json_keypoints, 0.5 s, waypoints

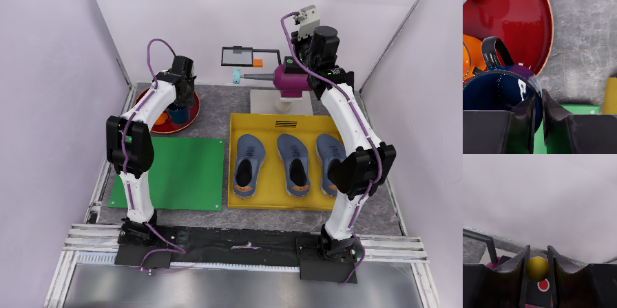R 569 -161 383, 98 17 -13, 21 -93 31, 22. L 485 228 154, 59 4 -80, 7 -100 0, 7. Camera -165 19 903, 50 2 -86, 7 -100 2
{"right": {"points": [451.7, -182.0, 399.5, 564.4, -141.7, 376.9, 573.1, -180.6, 390.0]}, "left": {"points": [413.8, 223.7, 250.5, 485.7, 214.7, 153.9, 483.9, 241.9, 153.9]}}

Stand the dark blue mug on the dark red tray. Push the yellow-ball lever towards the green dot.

{"right": {"points": [444.2, -145.9, 400.6, 557.1, -114.0, 373.6, 562.5, -129.4, 385.3]}, "left": {"points": [490.0, 226.9, 237.3, 565.0, 214.3, 143.9, 565.7, 234.3, 143.9]}}
